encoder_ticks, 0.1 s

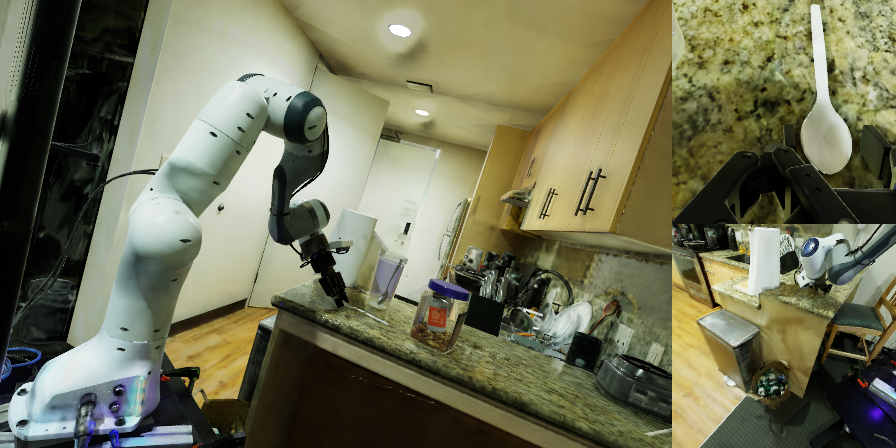R joints -11 17 33 -122 -68 119 -53, 588 61 13, 34 -62 -71, -88 -48 0, 52. Camera -222 -663 330, 69 72 -8, 71 -64 29
1926,2246,2424,659,1270,3400,1445,52

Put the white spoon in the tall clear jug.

1930,2249,2422,665,1270,3397,1445,52
